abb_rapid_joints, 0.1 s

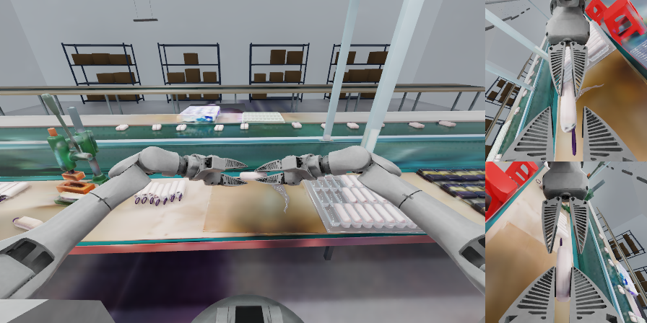R joints -55 -41 -26 -88 -6 14 51, 402 -45 177, 47 77 -43, 67 0 74, 26. L joints 55 40 28 -93 8 -9 -49, 400 15 182, 48 -77 -42, -67 -1 -74, 54. Base. Camera -242 23 571, 89 -1 -46, -1 -100 0
T_ROB_R: MoveAbsJ [-54.9,-41.5,-26.4,-88.4,-6.2,14.4,50.9], vmax, fine, tool0;
T_ROB_R: g_MoveTo 26.3;
T_ROB_L: MoveAbsJ [54.8,40.2,28.3,-92.8,7.6,-9.0,-49.1], vmax, fine, tool0;
T_ROB_L: g_MoveTo 54.4;
Set_base [0.0,0.0,0.0];

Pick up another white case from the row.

T_ROB_R: MoveAbsJ [-56.8,-43.4,-23.6,-88.2,-3.9,14.7,50.6], vmax, fine, tool0;
T_ROB_R: g_MoveTo 21.0;
T_ROB_L: MoveAbsJ [58.8,43.8,24.0,-99.4,4.9,-4.7,-49.2], vmax, fine, tool0;
T_ROB_L: g_MoveTo 55.9;
